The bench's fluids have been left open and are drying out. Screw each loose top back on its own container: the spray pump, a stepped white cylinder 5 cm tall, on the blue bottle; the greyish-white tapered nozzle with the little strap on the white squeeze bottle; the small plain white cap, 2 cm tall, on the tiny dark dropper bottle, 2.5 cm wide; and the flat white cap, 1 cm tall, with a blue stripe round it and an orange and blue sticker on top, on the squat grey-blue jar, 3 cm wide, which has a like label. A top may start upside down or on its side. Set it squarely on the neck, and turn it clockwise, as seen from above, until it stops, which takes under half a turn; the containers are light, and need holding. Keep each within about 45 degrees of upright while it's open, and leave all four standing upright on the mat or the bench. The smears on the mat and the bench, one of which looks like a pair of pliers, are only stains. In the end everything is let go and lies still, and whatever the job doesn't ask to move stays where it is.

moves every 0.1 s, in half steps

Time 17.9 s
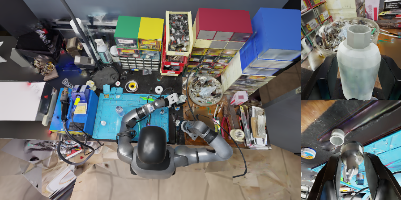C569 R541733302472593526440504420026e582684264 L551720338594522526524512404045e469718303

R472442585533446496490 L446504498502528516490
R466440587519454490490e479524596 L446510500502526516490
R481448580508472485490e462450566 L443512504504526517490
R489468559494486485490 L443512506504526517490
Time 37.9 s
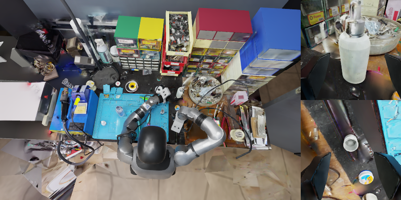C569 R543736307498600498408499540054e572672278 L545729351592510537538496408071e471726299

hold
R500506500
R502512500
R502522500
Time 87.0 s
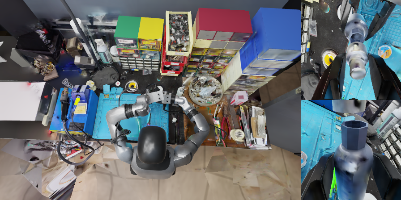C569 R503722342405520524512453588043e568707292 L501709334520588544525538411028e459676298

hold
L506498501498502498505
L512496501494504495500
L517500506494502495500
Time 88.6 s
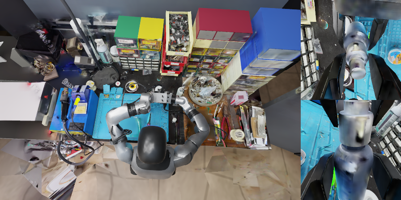C569 R504723343405520525514454588043e568707291 L506714338523588541491544411028e460674297

R494496495 L496514502521592549500
R494498495 L496514502521590549500
R496498496 L496514502521588549500
R496496498 L498512502521586547500
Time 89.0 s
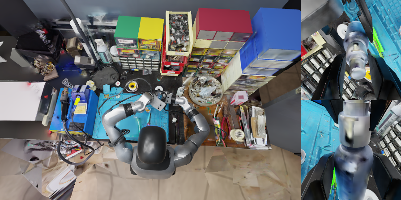C569 R504723343406521526514454588043e568707291 L505714337521589541436544437028e456673295

R496496498 L496510502519584544500
R496496498 L498510502517582542500e493522511
R496496500 L498510504518578540500e496524516
R498496500 L498506504518578540500
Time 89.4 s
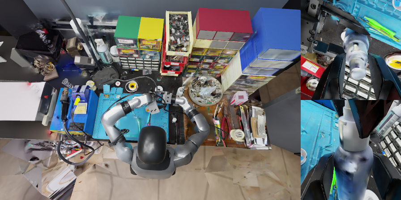C569 R504723342405520525513454588043e568707291 L505715337520589541406529482028e455676296

R498496500 L496502502520578540500
L496504502517580542500
L498504502518580540500
L494502501517580542500e524514517
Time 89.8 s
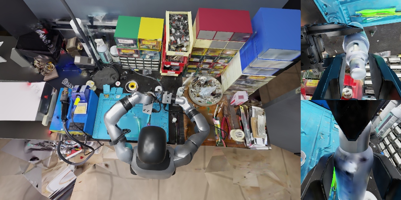C569 R504723342405520525513453587043e568707291 L504715337518588543405504532028e458676297

L494500499517582542500e526516517
L494496497516576538500
L492496497516568536500
L496498498511552527500
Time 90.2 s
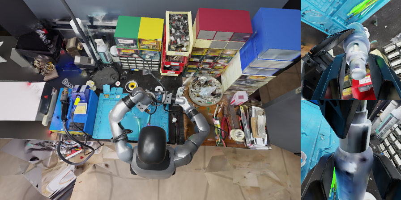C569 R503722342405519524513453587043e568707291 L504715337518588544431480569028e462678300

R500504502 L496498500508540521500
R500504502 L496500500506532517500
R502506502 L498500502508532517500
R502506502 L498502500510536519500
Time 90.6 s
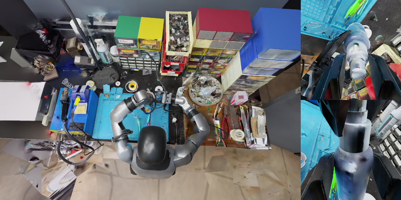C569 R503722342405519524513453587043e568707291 L503714338519588544449471581028e463678300

R502506502 L500500500510538521500
R504506500 L500502500513548526500
R506506503 L502502502515558530505
R506506503 L504504502513552526500e491458469
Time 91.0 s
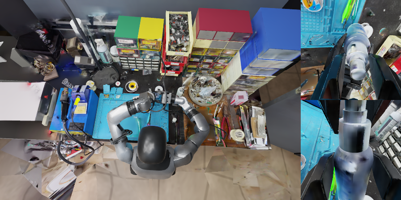C569 R503721342404518524513452587043e568707292 L502714338518588545477459588029e462673297

R506508503 L504508500508540521500
R506510503 L502510500503522510500
R504506502 L502508500500510504500
R504504502 L500506500500504500516
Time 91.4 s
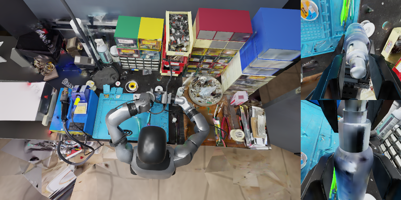C569 R503722342405520523512453588043e568707292 L503714338519588545492456589031e461670294

L500502502500502500517
L500502502500500500511
L498502504
hold
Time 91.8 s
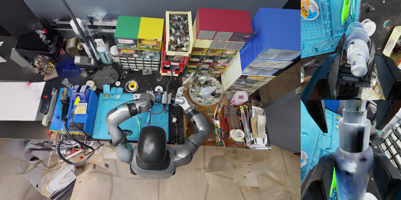C569 R503723342405520524512454588043e568707292 L503714338519588544493456590044e462670294

hold
hold
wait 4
L497488494498500500510
L495478487498500500510
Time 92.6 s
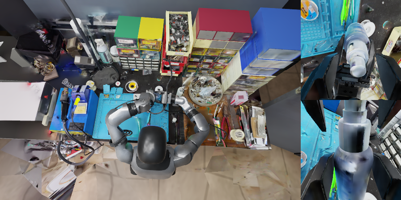C569 R503722342405520524512453588043e568707292 L503714338519588545492456590048e462669294

L491446477500500500507
L487424472
R494494497496498502490 L487410476
R489490495492496503490 L490412483
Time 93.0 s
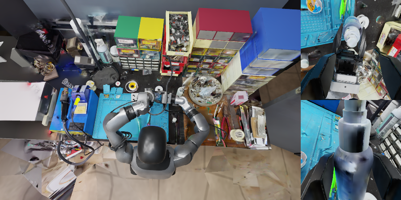C569 R503722342405520524513454588043e567707292 L502699333519587546492455589054e462662286

R453486485479488506490 L491424491
R420480475471482509490 L492434497
R387490465462474512490 L492454501
R377502462460470512490 L492464503
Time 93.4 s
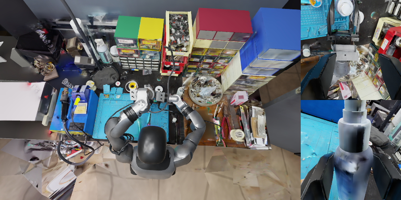C569 R489720338402517510505470595043e561707296 L502688332519587545492456589054e467657279

R376506458462476512490 L492482503
R382502456467484510490 L494492503
R383498447471492511490 L496498504e512492485
R382496440473496511490e435530505 L496500504e514492483
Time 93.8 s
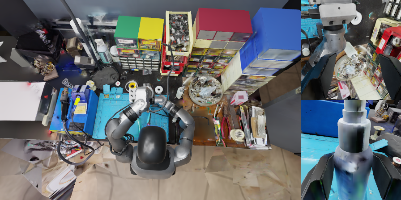C569 R469720331400510500499490600043e548711300 L501686332519587545492455589054e468656278

R392506440477498509490e438536497 L496500504
R398512440481498510490 L494504503
R426528459491500505490 L498502504
R447542472
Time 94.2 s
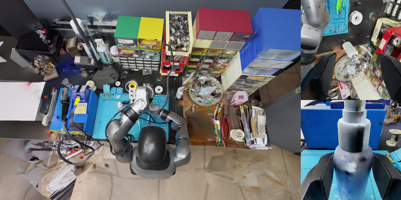C569 R454723323400504500500502600043e538717299 L501686332519587545492456589054e469656277

R472540483
R482532484
R488516485502496500528
R488508481502494500528
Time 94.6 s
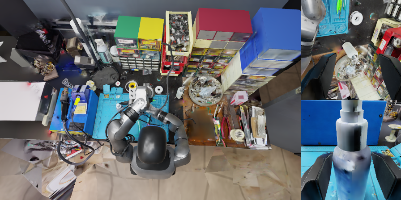C569 R452728323400504503503501600057e536719298 L501686333519588544492456590054e469656277

R490504479500492500521
R490506481500492498500
R490506481500494498500
R490504481500494498500
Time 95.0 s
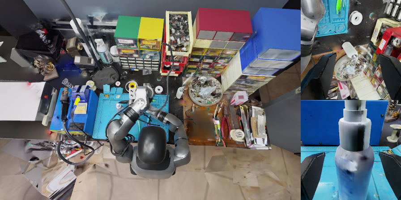C569 R451728322400504501501501600069e535719298 L501686333519587545492456589054e469655277

R492502483500494500500
R495502489
R498502496
hold
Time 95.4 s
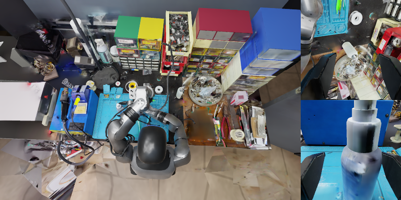C569 R451728321400504500500501600069e535719298 L501686333519587545492456589054e469655277

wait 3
R514496500
R528494501
R552486500
R570484504
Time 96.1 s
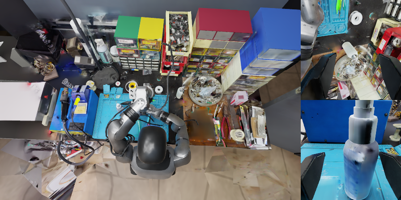C569 R457728321400505499499501600069e540719298 L501686333519587545492456589054e469655277

R560482503
R538480498
R518486498
R512490503
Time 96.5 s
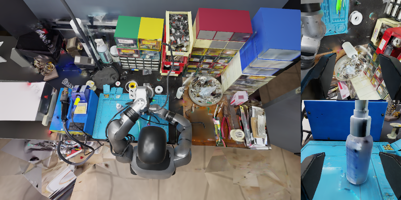C569 R463726320400505498498501600069e547719297 L501686333519587545492456589054e469655277

R506492505
R507494509
R507494509
R507494509
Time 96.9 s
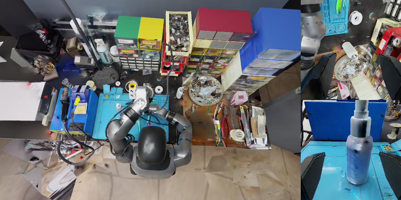C569 R463726320400504498499501600069e547719297 L501686333519587545492456589054e469655277

R503496506
R502498504
hold
hold
